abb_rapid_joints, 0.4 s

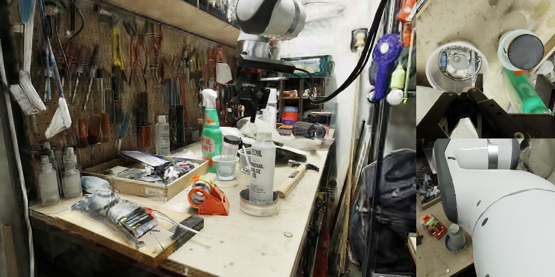R joints -12 8 -11 -112 6 129 22, 583 -225 176, 14 1 -99, 75 65 11, 64. Camera 313 492 264, 46 -87 -18, -88 -47 -2
MoveAbsJ [-12.2,8.0,-10.6,-111.9,6.1,128.7,22.5], vmax, fine, tool0;
g_MoveTo 63.7;

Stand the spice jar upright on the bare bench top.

MoveAbsJ [-9.9,3.8,-8.9,-121.2,5.5,139.7,26.4], vmax, fine, tool0;
g_MoveTo 73.5;
